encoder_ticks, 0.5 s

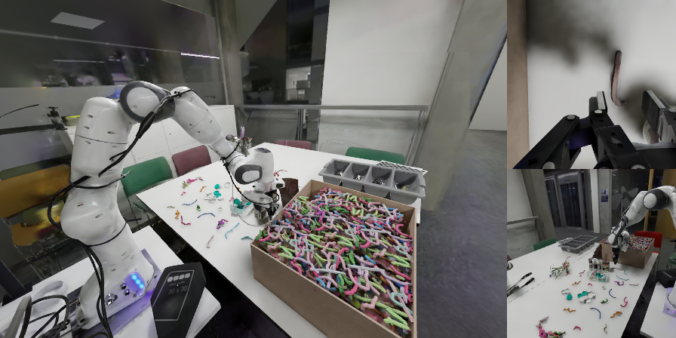R joints -11 25 -10 -123 9 148 -36, 528 -208 71, 0 0 -100, -15 99 0, 38. Camera 6 -647 641, 66 63 -41, 66 -74 -7
1922,2334,1936,648,2150,3727,1644,38

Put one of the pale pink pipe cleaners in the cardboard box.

1906,2414,1957,663,2171,3790,1629,38
